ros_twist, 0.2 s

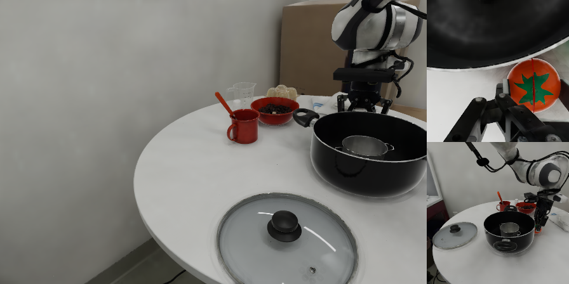R 644 -257 32, -17 17 -97, 90 42 -8, 55. Camera 141 382 418, 82 -31 -49, -39 -92 -7

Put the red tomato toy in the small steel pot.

twist: {linear: {x: 0.000, y: 0.000, z: 0.000}, angular: {x: 0.00, y: 0.00, z: 0.00}}
gripper: {position: 0.014}
